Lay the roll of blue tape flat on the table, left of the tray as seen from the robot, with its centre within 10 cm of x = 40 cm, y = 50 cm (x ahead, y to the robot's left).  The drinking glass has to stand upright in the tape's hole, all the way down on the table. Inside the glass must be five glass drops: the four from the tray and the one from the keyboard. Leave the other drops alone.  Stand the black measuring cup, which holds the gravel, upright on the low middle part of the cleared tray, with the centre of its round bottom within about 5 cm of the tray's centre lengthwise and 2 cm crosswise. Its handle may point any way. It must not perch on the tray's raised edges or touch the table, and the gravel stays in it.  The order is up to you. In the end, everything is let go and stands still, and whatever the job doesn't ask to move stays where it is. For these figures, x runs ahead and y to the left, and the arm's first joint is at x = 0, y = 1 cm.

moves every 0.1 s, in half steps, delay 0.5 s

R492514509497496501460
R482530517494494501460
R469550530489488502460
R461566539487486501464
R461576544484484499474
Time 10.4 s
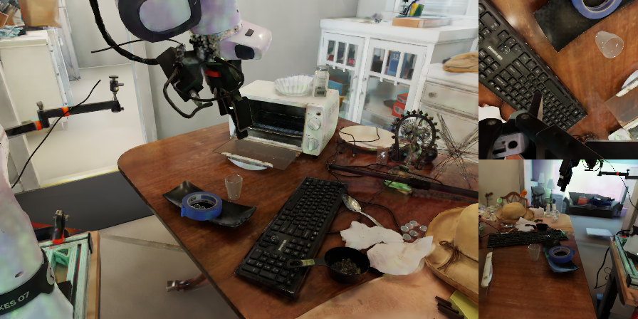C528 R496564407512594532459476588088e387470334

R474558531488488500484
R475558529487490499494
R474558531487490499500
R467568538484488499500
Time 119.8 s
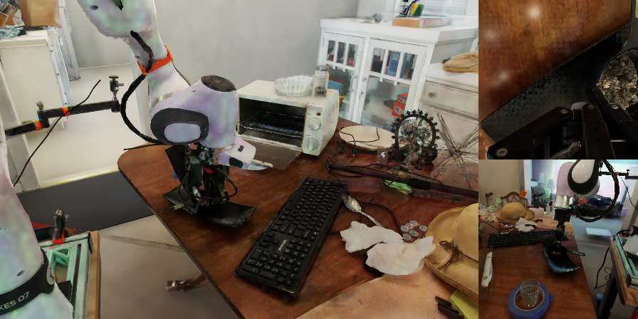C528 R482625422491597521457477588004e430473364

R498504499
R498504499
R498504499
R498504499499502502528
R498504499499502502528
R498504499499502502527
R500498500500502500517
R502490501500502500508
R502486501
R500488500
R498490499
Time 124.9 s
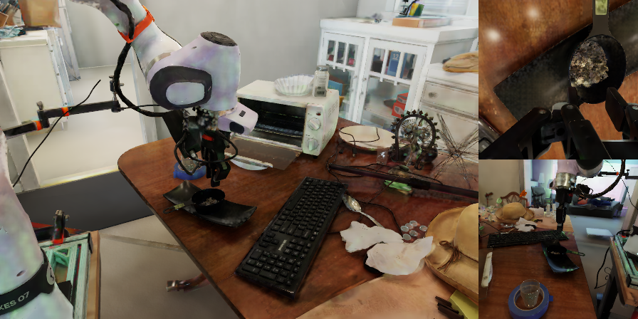C528 R482605421490597520459477588032e414468354

hold
hold
hold
hold
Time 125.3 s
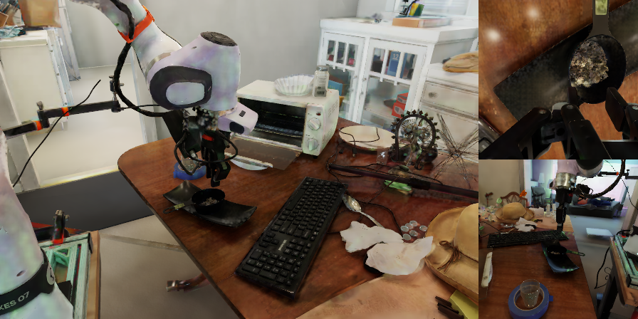C528 R482605421490597520459477588032e414468354

done
